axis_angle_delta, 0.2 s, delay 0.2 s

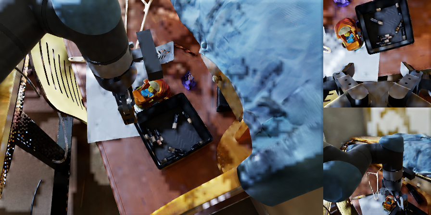R 523 -129 201, 7 3 -100, 17 -99 -2, 85. Camera 574 -409 704, 4 46 -89, 100 -8 0

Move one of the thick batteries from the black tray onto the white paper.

position: 5.5 -3.8 -4.6; rotation: -0.03 -0.09 1.00 15.2
